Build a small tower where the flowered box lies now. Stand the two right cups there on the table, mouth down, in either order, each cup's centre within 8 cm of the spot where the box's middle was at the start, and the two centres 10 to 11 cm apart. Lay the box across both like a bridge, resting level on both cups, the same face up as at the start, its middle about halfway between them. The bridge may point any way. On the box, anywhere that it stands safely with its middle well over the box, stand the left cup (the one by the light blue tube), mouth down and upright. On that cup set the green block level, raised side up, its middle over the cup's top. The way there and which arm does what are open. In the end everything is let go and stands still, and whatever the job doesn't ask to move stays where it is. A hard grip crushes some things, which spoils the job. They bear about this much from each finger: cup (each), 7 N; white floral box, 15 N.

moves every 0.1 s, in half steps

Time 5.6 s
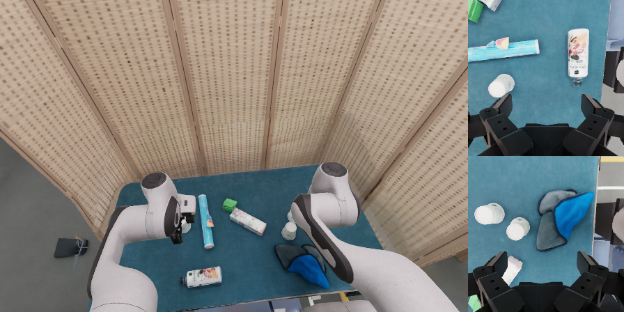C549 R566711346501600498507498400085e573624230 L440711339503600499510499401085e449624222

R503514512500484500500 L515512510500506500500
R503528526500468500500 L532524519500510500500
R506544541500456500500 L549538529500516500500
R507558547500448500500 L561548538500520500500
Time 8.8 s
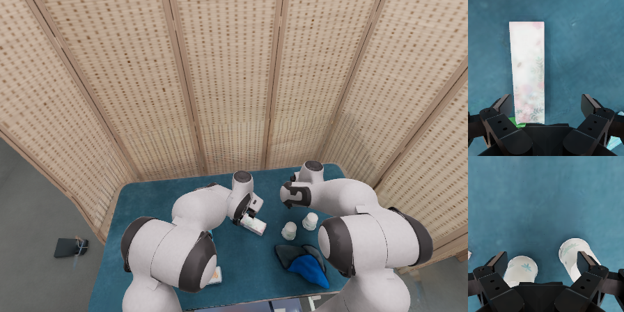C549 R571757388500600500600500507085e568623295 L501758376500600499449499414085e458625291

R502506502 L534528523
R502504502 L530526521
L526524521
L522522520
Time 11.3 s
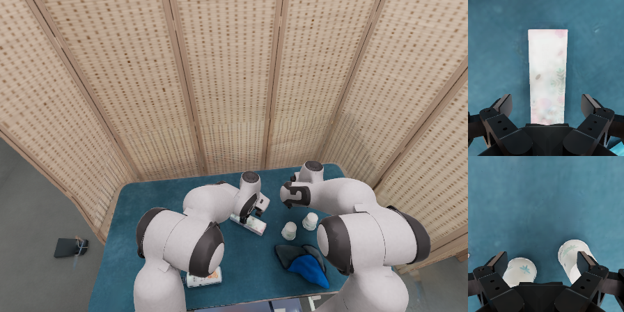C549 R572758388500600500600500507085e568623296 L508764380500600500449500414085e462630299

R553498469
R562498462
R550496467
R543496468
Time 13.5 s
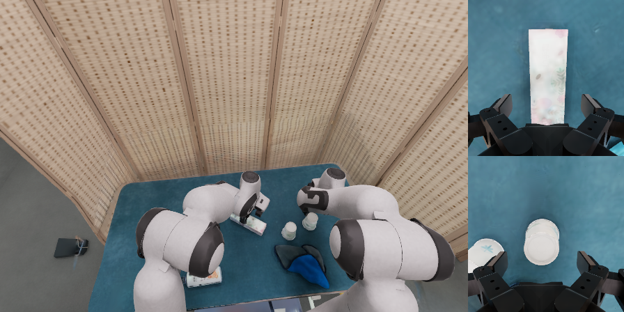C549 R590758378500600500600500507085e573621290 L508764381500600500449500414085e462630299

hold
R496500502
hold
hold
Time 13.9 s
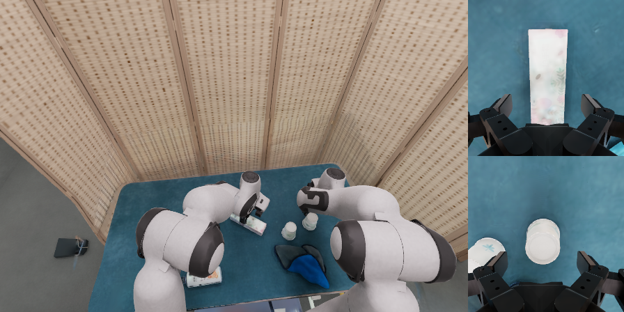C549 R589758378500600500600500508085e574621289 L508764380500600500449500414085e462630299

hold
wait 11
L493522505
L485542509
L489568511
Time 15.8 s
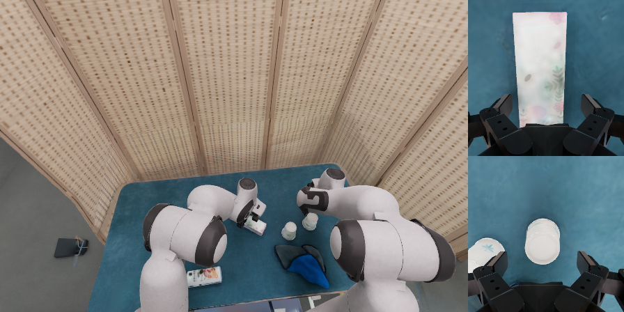C549 R589758378500600500600500507085e573621290 L505777380500600499448499414085e463635305

R500548502 L514546518
R500570502 L514522521
R498584500 L514510521
R498566498498500502472 L512508521502498500469
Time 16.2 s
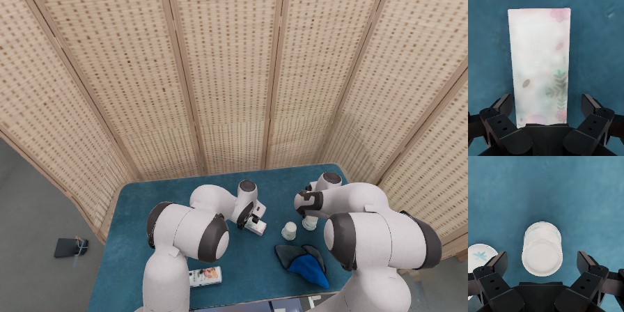C549 R589766379501600500600499507083e572623296 L506780380500600499448500415084e464637308

R500540498498498504472 L510510517502498500469
R502516500500498504476 L509512513500498500472
R503498506502498504486 L505512509500498500482
R503492508504498504495 L504508504500498500491
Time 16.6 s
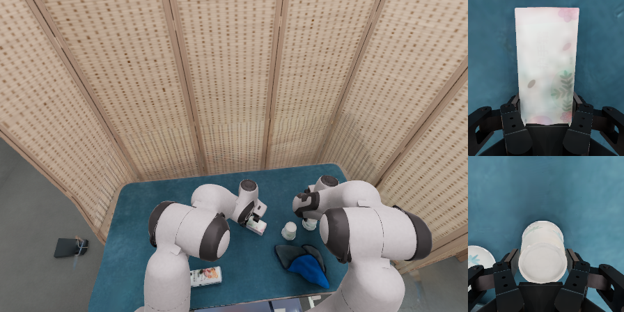C549 R589771378502600499600498507057e572625300 L507781382500600500449500414054e464638309

R501494506 L502504502
R500494504 L500504502
L500504500
L500504500
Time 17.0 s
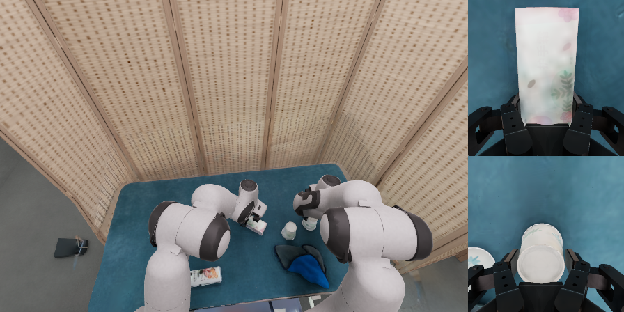C549 R590770379500600500600500508057e572625300 L507781382500600500449500414054e464638309

R498498498 L500504500
L500504500
L500504500
R500504498 L498504498
R498510498 L497504494
R498518498 L497488494
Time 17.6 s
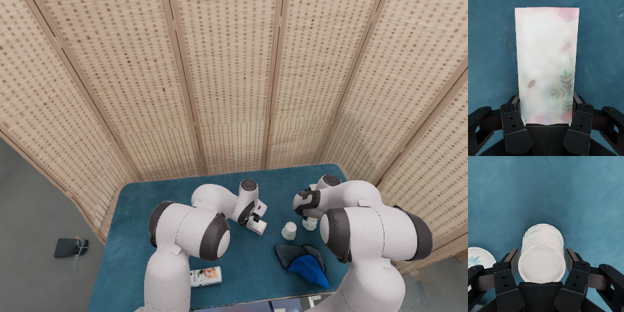C549 R589770379500600500600500508057e572625300 L507781382500600500449500414054e464638309

R500524498 L497470494
R502530496 L497452494
R503536494 L497436494
R503532494 L495440489
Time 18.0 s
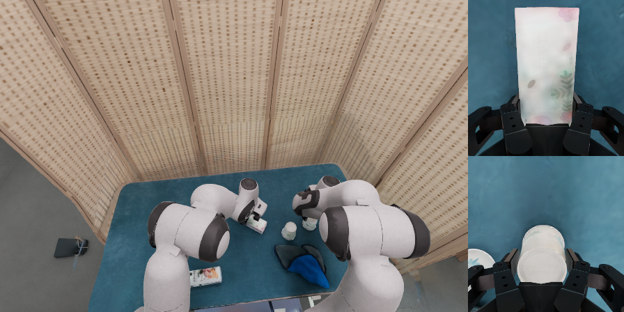C549 R589772379499600501600501508057e572626301 L507778383500600502449501414054e464637308

R502526496 L495450485
R502500496 L496464481
R502484496 L496474478
R502472496 L496480476494500499500
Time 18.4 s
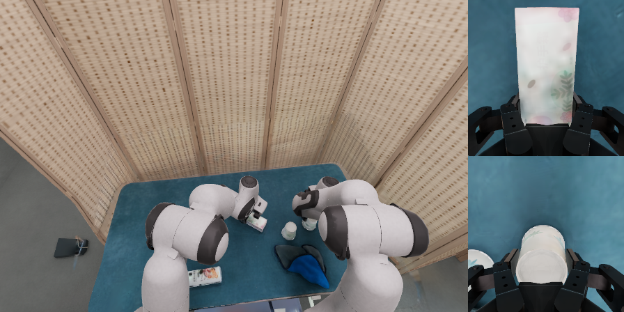C549 R589772379499600501600501508057e572626302 L507775384500600502449502414054e464636306

R502468496 L496480476494500499500
R503466492 L496480480
R503468486494502497500 L496484483
R506472482492502497500 L493490489
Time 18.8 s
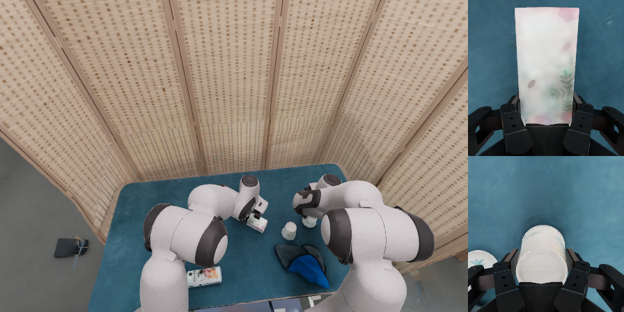C549 R589768381499600503600501509057e572625299 L507773382500600500450500414054e463634305

R506474480492502497500 L492496495
R506476482494502497500 L496502498
R504476482494502497500
R504480482494504497500 L504504502
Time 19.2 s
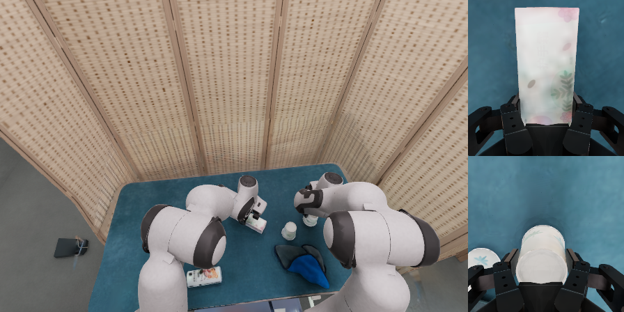C549 R589765381499600503600501509057e573623297 L506772381500600500449499414054e462634304

R504486480492504497500 L506502505
R504490480492504497500 L504502504
R504494480492502497500 L504502504
R504496480492502497500 L501502506
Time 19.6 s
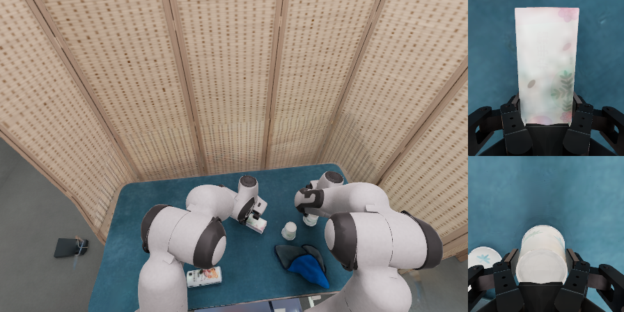C549 R589764381499600503600501508057e573623295 L506772381500600500449499414054e462634304

R504498482494502497500 L501502506
R504498482494502497500 L501502506
R503496486 L501502506
R499496488 L501502506
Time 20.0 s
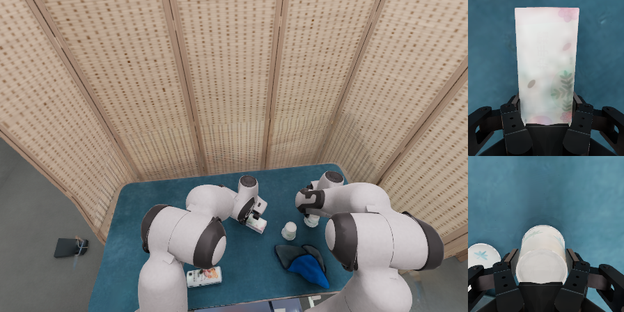C549 R590764379500600500600500508057e573623295 L506772381500600500449500414054e462634304

R497498494 L502504504
R496500496 L502504504
L502504502
L502504502
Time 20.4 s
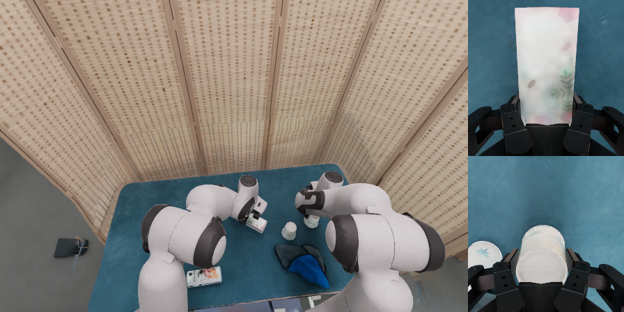C549 R589764378500600500600500507057e573622294 L506772381500600500449500414054e462634304

L502504502
hold
hold
hold
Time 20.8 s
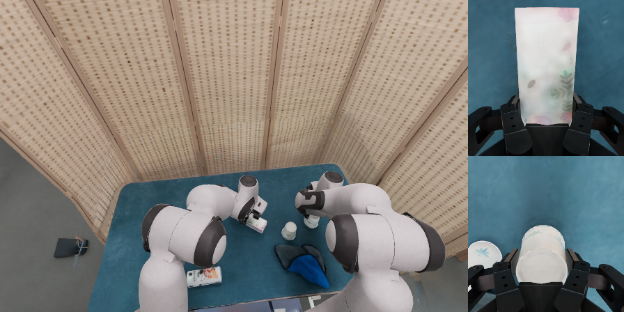C549 R589764378500600500600500507057e573622294 L506773381500600499449500414054e462634304

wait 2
R490472503 L490470499
R478444502 L480442498
R446414499 L448414493
R418394498 L417394482
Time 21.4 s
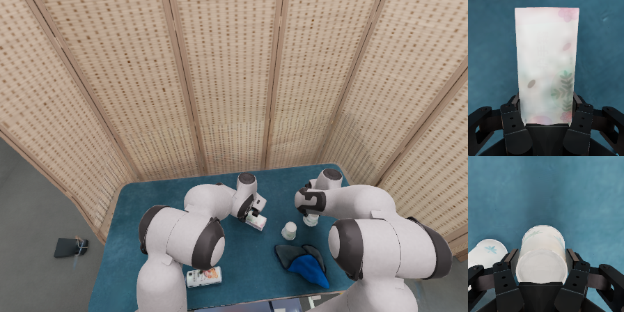C549 R586757378500600500600500508057e573621289 L504767383501600501449501414054e461632302

R406408495 L402404472
R404432494 L399422460
R410464491 L406448452
R417488490 L413466449
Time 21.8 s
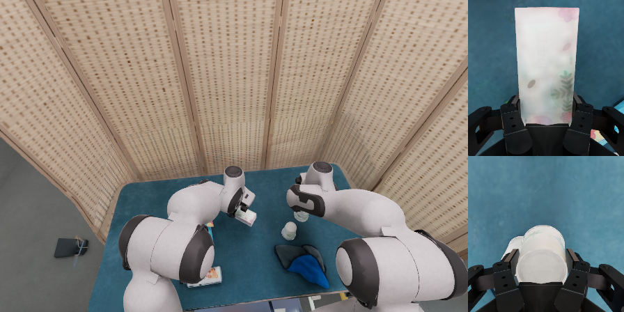C549 R572746379499600501600500508057e572618280 L491757383501600501449502414054e456626293

R419500488 L415478447
R419504490 L413484449496498502500
R418502492 L412486451498488502500
R416502492 L410486453498478502500
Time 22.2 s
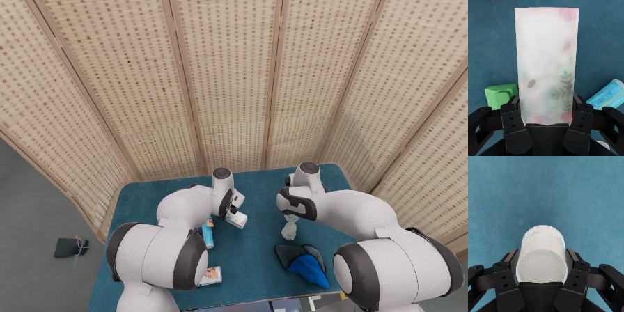C549 R560747377500600501600500508057e571618279 L479756379501600500452500412054e453623288

R416502494 L412488455500472502500
R416502494 L414488455500468502500
R416504496 L418488456502466502500
R416506500 L420490458502464500500
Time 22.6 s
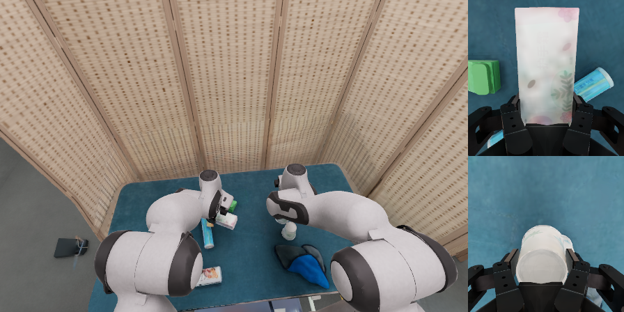C549 R548746376500600501600500508057e569618279 L467756376500600499464499407054e450622284

R415510502 L422490458502462500500
R413514505 L420490458502462500500
R413520509 L420490458502462502500
R410526511 L422490458502462502500
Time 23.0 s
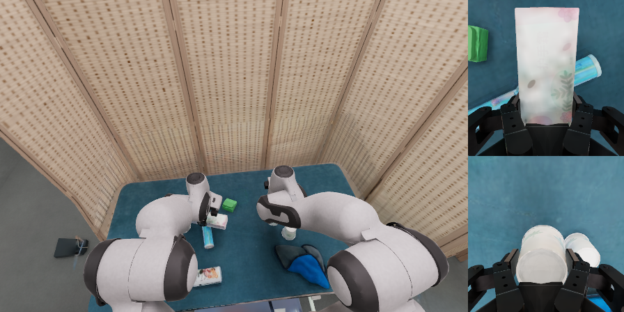C549 R536747374500600501600500508057e566618280 L454756372501600499481499402054e448620281

R410530513 L424492458502462502500
R408534515 L424492460502464500500
R406536517 L428492461502464500500
R406536517 L429492463502462500500
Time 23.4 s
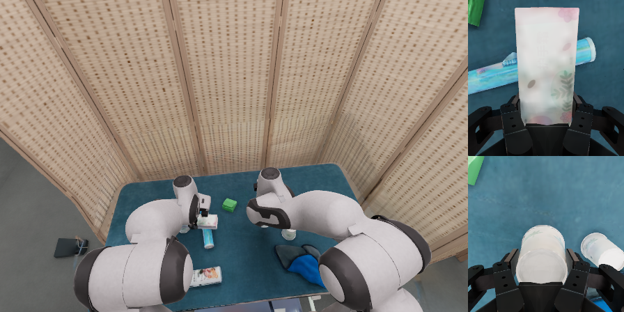C549 R525750373501600500600499508057e563620284 L443755369501600499497499400054e446620278

R404536519 L455492469502472502500
R404536519 L478492474502482502500
R404536519 L496492480502490502500
R406536517 L502492482502494502500
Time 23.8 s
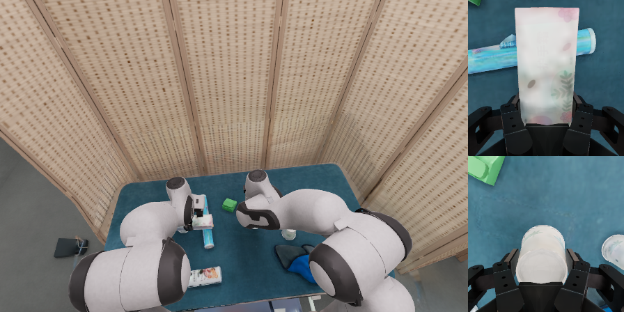C549 R513753372501600500600499508057e558621288 L438755367501600499505499400054e445619277

R428530519 L502494484
R434530518 L502494484
R440528520 L502494484
R442526518 L503494488
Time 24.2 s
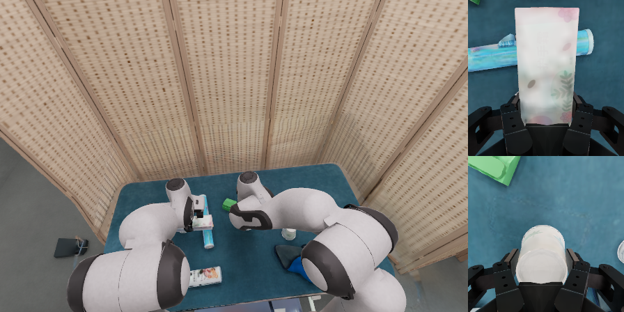C549 R506755372501600499600499508057e555623291 L438755366501600500507499400054e445619275

R446524517 L503496494
R450524517
R456522516
R458522516 L502502502
